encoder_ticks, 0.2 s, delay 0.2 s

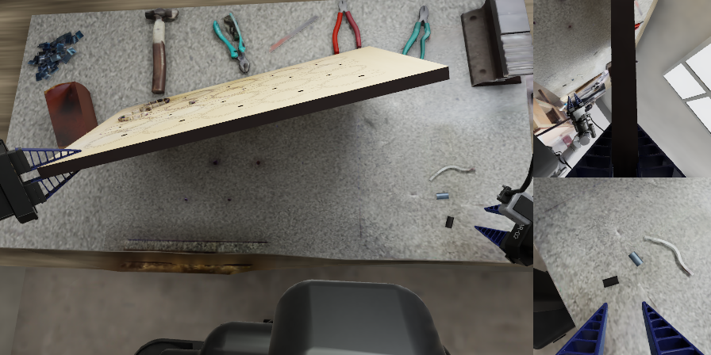R joints 66 -89 -67 -129 -125 54 -141, 274 -296 66, 31 53 -79, 86 -51 0, 38. L joints 68 89 85 -86 167 83 22, 316 370 312, 51 -75 -43, 78 20 59, 18. Camera 151 6 863, 24 13 -96, 4 -99 -12
2795,1038,1283,577,621,2665,447,38,2820,3066,3017,1073,3950,2988,2294,18

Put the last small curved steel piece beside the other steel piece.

2767,1045,1300,583,625,2677,450,38,2709,2774,2876,791,3877,2901,2472,0
